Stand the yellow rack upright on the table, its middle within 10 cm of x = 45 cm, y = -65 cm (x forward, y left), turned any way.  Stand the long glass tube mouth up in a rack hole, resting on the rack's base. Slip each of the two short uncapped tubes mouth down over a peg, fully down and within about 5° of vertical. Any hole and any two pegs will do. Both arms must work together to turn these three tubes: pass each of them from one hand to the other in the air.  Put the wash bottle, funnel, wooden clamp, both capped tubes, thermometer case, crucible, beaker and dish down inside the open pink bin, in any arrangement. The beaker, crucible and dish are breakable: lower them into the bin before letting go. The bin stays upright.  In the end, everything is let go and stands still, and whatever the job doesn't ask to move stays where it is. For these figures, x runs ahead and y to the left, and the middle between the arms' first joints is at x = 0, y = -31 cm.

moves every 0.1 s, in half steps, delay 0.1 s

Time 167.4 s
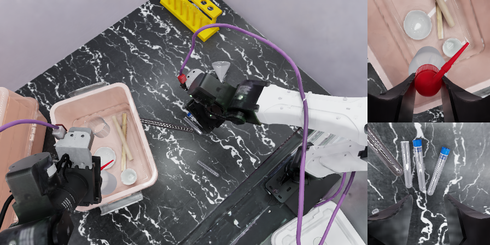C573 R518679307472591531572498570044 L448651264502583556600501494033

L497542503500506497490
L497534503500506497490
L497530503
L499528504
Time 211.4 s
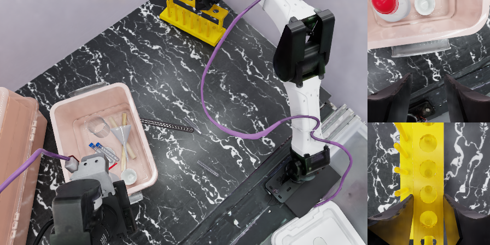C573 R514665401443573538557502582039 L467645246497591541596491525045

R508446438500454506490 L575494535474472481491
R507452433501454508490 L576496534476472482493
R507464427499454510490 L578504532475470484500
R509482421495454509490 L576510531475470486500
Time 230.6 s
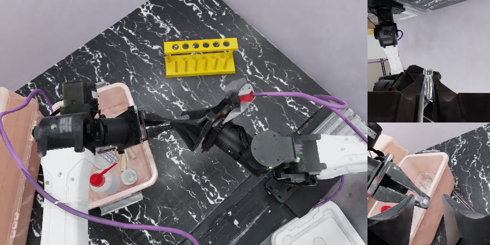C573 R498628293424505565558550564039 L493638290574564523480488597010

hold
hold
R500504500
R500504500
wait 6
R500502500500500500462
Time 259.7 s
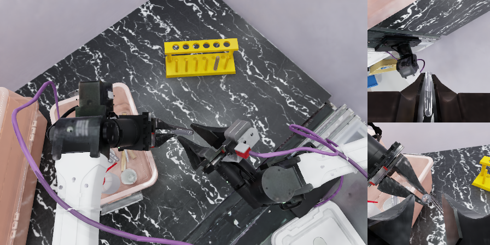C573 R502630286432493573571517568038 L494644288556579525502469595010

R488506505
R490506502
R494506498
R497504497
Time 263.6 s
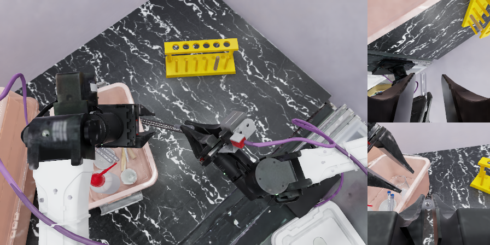C573 R502630291433495574573517567011 L481640292530589534499464593038

R496536573492506472491 L481490544519478540500
R483538569489500470491 L481492547517480538500
R476538569488498471491 L483494548519480537500
R473540574483498470491 L487496552520482538500
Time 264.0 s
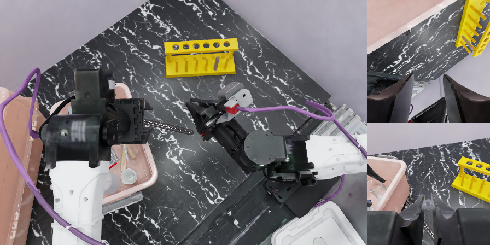C573 R504633305439504579579511560011 L478640296510591540498460592042

R477532546487496478491 L492504540515486529500
R482528545486494480491 L494510544515486529500
R486526551484494479491 L492514549514484530500
R487524573483496477491 L494516556515484534500
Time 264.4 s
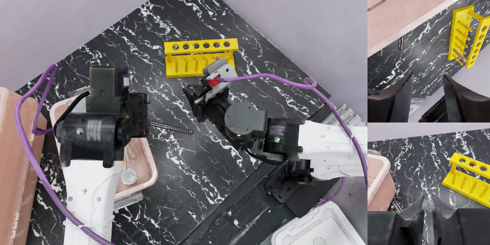C573 R502637317441518579581505559011 L476640300493589545498455589042

R490520558486498483491 L501512548514488527500
R491526550484494481491 L504508551518488528500
R494528553481494479491 L501504554521486531500
R494524574481496476491 L504504564525486535500
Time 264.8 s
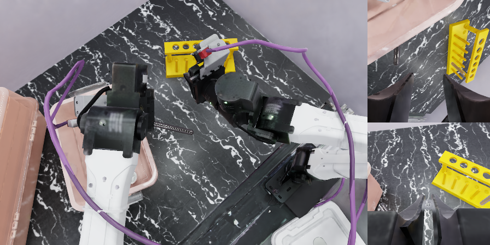C573 R503640326444527578582503557011 L476644304482587546500453588042

R498518558487498481491 L506504555522488527500
R498526551487494481491 L512508557521488528500
R500532552486490480491 L512510560524486531500
R500532574484492479491 L518514568525486535500
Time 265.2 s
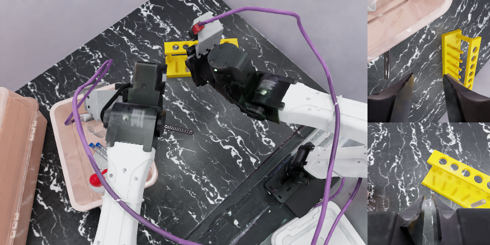C573 R504642337448538576583501556011 L478647310469581550503449586042

R502524562489494482491 L518510552521488528500
R507526553490488487491 L525520542518488531500
R511526552491480489491 L527530533515486534500
R515524563491480492491 L531536529513484537500
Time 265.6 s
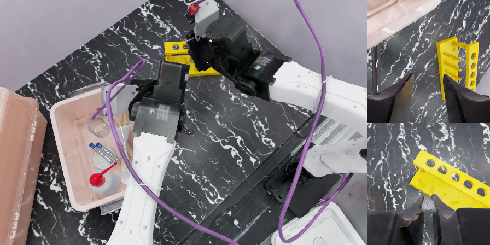C573 R506647347450548572582499557011 L481653316458574552507446584042

R512532557494484495491 L536552507503488537500
R498540530498482496491 L533560483494488537500
R487540512500482497491 L517552462487488536500
R484528507503486500491 L505546451483490535500
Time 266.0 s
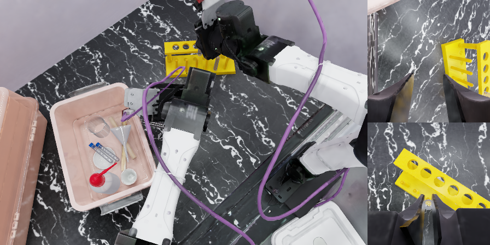C573 R510651355449553568580499560011 L487662317446568550512448584042

R489522507503492500491 L500542448481492531500
R496520505 L499534449481492528500
R498518506 L498528453482494527500
R499520504 L499524465488496524500
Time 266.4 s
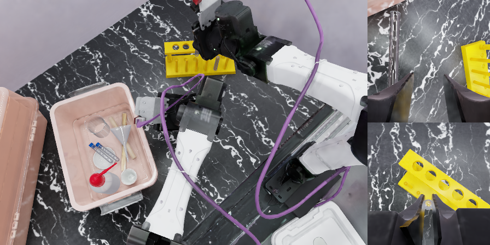C573 R509652355446552566577500564011 L489668311438566542514457589042

R500520506 L496522471490498521500
R499518504 L497514476496498517500
R500510503 L497516479494498516500
L498512480495500515500
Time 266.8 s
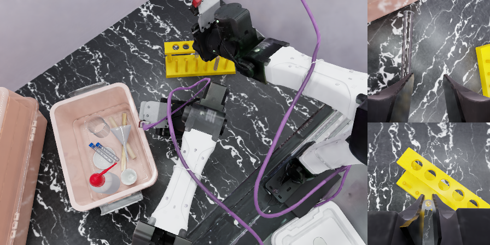C573 R509654356446552566577499564011 L488673308434566537515463592042

L501508483498500514500
L503512481497502516500
L503510484498502514500
L505500491502502513500
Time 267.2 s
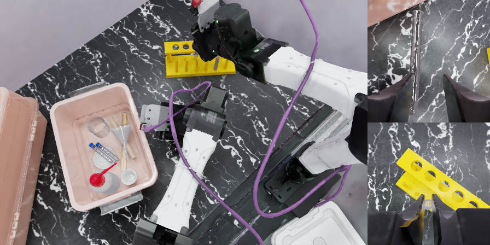C573 R509654356445552566577499564011 L488676305433566534515468593042

L505490497504500511500
L506486500507500511500
L506484500507500511500
L504490495504502511500
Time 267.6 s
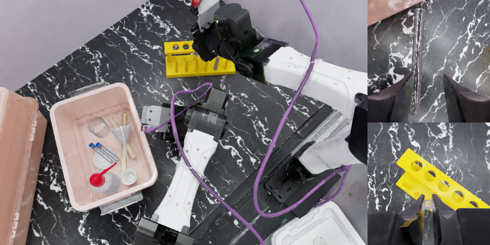C573 R509654356445552566577499564011 L488677305433566534515467593042

L504492495504502511500
L504494495502502510500
L501494496502500507500
L496492499
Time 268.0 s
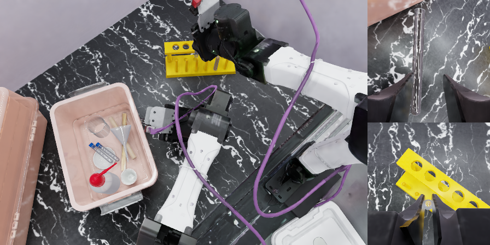C573 R509654356445552566577499564011 L489676305430563535517467593042

L493494499
L496496499
L497496500
L497496500
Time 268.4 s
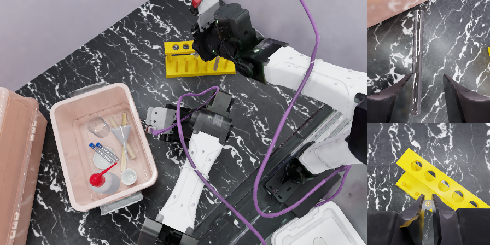C573 R509655356446552566577499564011 L489676305429561535518467593042

L499496502
L502496501
L503496500
L503496500
L502496501
L502496501
L502496501
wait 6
R500502500
R502504501502500501491
R502508501504500501491
R503508503507500504491
R499502507509500505491
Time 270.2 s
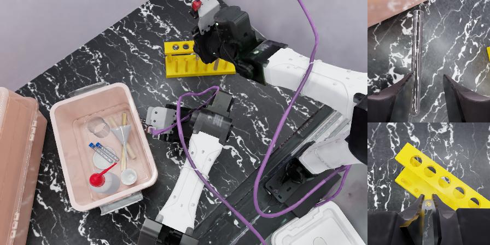C573 R510657355446554565577499564011 L489676305429561536518466593042

R497494510512500508491
R494484513512500508491
R494482513510500506491
R494480513509500505491
